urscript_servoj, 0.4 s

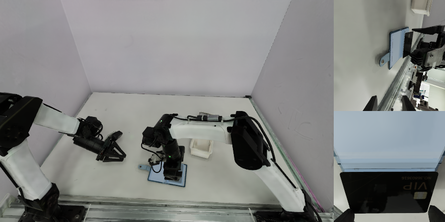R joints 66 139 118 -83 4 -15, 179 -29 42, -4 -24 -97, 99 -16 0, 84. L joints -10 98 39 -27 62 -6, 214 209 65, -14 -87 -47, -7 -47 88, 29. Camera -183 19 664, 76 0 -65, 2 -100 2
servoj([1.1490, 2.4198, 2.0535, -1.4472, 0.0625, -0.2597]) # right
rq_move(27) # right
servoj([-0.1821, 1.7091, 0.6863, -0.4632, 1.0850, -0.1097]) # left
rq_move(177) # left

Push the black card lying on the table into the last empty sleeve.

servoj([1.1502, 2.4361, 2.0853, -1.4678, 0.0629, -0.2584]) # right
rq_move(45) # right
rq_move(174) # left
